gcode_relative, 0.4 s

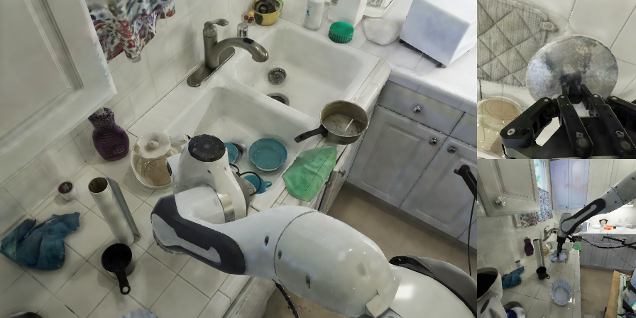R 543 136 318, 17 19 -97, -70 71 2, 21. Camera 78 227 1215, 51 -28 -81, -48 -88 0

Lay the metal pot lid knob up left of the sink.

G91 G1 X-4.8 Y15.7 Z-45.0 A-0.2 B-0.2 C3.6 S0.2
